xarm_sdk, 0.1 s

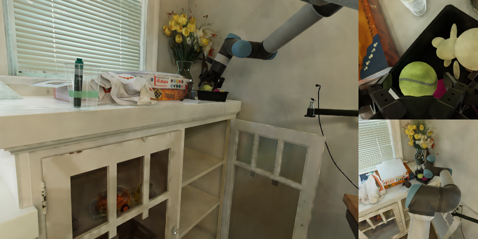R 714 -573 443, 41 3 -91, -56 -78 -28, 85. Camera 389 492 466, 40 -90 -17, -91 -42 6
arm.set_servo_cartesian([714.2, -573.1, 443.3, -162.8, -17.5, -40.9])
arm.set_gripper_position(850)

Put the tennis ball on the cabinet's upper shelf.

arm.set_servo_cartesian([714.9, -571.8, 441.5, -163.0, -17.5, -40.8])
arm.set_gripper_position(450)
